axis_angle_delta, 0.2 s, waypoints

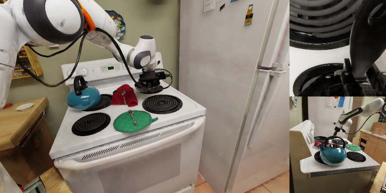R 751 129 60, 26 23 -94, -68 73 -1, 26. Camera 108 -381 394, 68 59 -43, 62 -78 -9

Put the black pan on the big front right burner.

position: -0.2 -0.1 2.0; rotation: 0.28 0.31 0.91 0.1; gripper: 0.0
